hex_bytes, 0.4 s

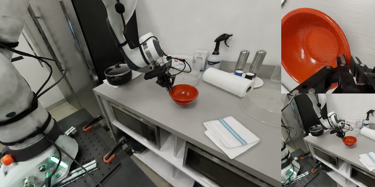R 133 412 614, 37 91 -17, -79 40 46, 9. Camera 510, -7 56 83, 99 12 0

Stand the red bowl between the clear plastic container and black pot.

7F68127F77FB7FD80FFF1
